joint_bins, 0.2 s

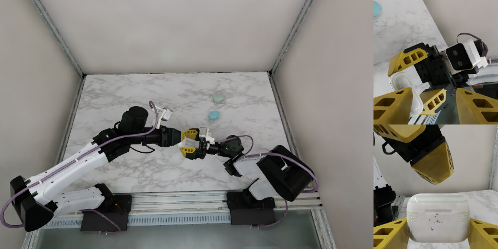R joints 37 82 13 79 -44 8, 190 -19 211, 17 98 12, 99 -17 -2, 58. L joints -46 65 56 -20 26 -39, 186 -8 275, 20 -88 -43, -51 -47 72, 43. Camera -147 -17 938, 50 -2 -87, -3 -100 1

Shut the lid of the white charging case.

128 129 128 129 128 128 47 128 128 128 129 128 128 118
